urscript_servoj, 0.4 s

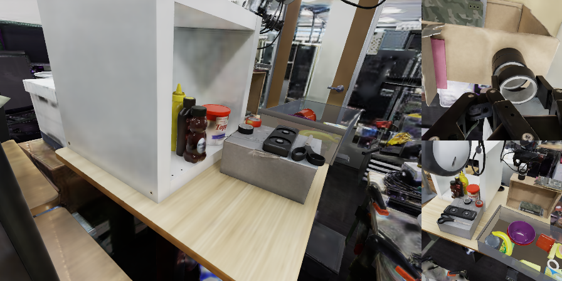R joints -22 26 0 -81 9 121 -28, 718 -251 296, 29 3 -96, -8 100 1, 46. Camera 310 588 313, 46 -79 -40, -84 -54 10
servoj([-0.3781, 0.4506, -0.0005, -1.4135, 0.1531, 2.1175, -0.4930])
rq_move(121)

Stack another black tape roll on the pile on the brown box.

servoj([-0.3941, 0.4569, 0.0131, -1.4173, 0.1457, 2.1331, -0.4925])
rq_move(237)
